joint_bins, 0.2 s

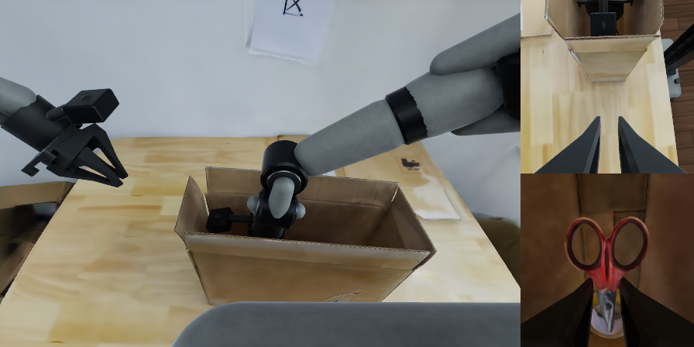R joints -83 11 -102 -102 79 48 2, 314 55 172, -4 13 -99, 99 -10 -6, 22. L joints -105 87 -106 -100 40 -16 -75, 331 276 381, -5 -57 -82, -100 9 0, 14. Torso joints 699. Base. Camera 66 62 671, 69 -1 -72, 0 -100 1

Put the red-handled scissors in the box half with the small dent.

144 119 121 143 120 122 131 0 128 128 128 128 128 128 128 41 128 128 128 128
